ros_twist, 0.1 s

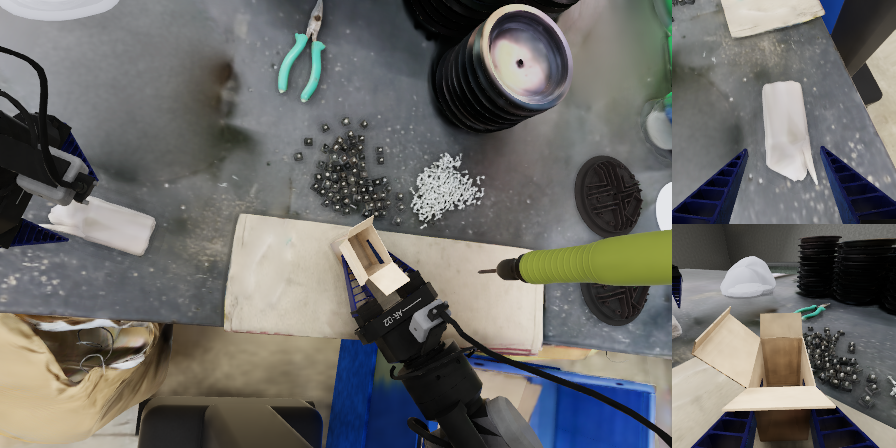R 350 -26 40, 81 57 -14, 58 -82 0, 42. L 363 327 49, -17 -61 -78, -96 28 0, 74. Camera 268 233 698, 17 -31 -93, 7 -94 33

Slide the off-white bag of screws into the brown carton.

right_twist: {linear: {x: 0.000, y: 0.000, z: 0.000}, angular: {x: 0.00, y: 0.00, z: 0.00}}
right_gripper: {position: 0.037}
left_twist: {linear: {x: 0.001, y: 0.012, z: -0.046}, angular: {x: 0.00, y: 0.00, z: 0.00}}
left_gripper: {position: 0.074}
